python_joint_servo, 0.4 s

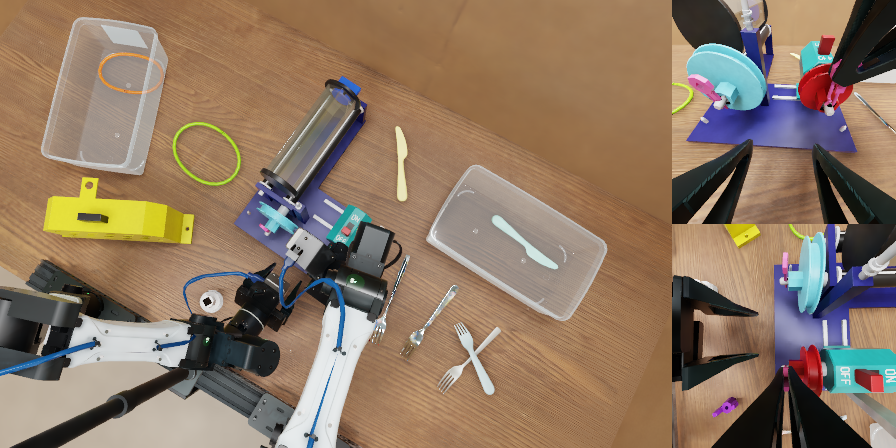R joints 11 93 71 -60 -25 -73, 301 -127 134, 3 43 -90, 100 -9 -2, 5. L joints -72 106 51 5 -56 -46, 252 -75 81, 88 -7 -47, -9 -100 0, 59. Camera 271 -180 959, 14 8 -99, 49 -87 0
right.servo_j([0.187, 1.628, 1.243, -1.050, -0.435, -1.283])
right.gripper.move(0.005)
left.servo_j([-1.251, 1.845, 0.883, 0.096, -0.974, -0.804])
left.gripper.move(0.059)

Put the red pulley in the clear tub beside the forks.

right.servo_j([0.191, 1.614, 1.274, -1.079, -0.431, -1.278])
right.gripper.move(0.000)
left.gripper.move(0.060)
